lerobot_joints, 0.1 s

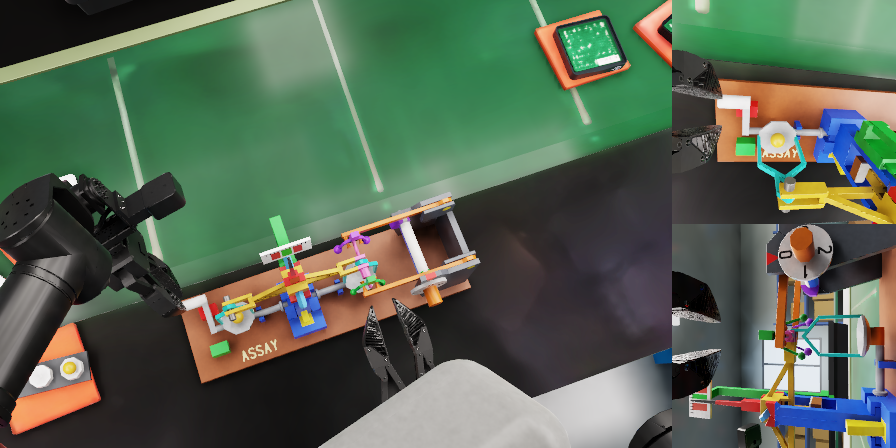R joints 32 -21 41 -105 -162 30 52, 288 -78 203, 99 1 14, -1 100 0, 27. L joints -68 38 -86 -71 16 36 -81, 422 199 76, -41 -29 -87, -90 -3 43, 27. Camera 153 38 1142, 28 -9 -96, -32 -95 0
{"right_j1.pos": 31.8, "right_j2.pos": -20.9, "right_j3.pos": 40.6, "right_j4.pos": -104.8, "right_j5.pos": -162.4, "right_j6.pos": 30.4, "right_j7.pos": 52.1, "right_grip.pos": 29, "left_j1.pos": -67.8, "left_j2.pos": 38.1, "left_j3.pos": -86.3, "left_j4.pos": -70.7, "left_j5.pos": 16.2, "left_j6.pos": 35.7, "left_j7.pos": -81.4, "left_grip.pos": 29}

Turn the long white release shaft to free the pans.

{"right_j1.pos": 31.8, "right_j2.pos": -20.9, "right_j3.pos": 40.6, "right_j4.pos": -104.8, "right_j5.pos": -162.4, "right_j6.pos": 30.4, "right_j7.pos": 52.1, "right_grip.pos": 30, "left_j1.pos": -68.0, "left_j2.pos": 36.8, "left_j3.pos": -86.7, "left_j4.pos": -68.3, "left_j5.pos": 15.8, "left_j6.pos": 34.5, "left_j7.pos": -82.0, "left_grip.pos": 28}
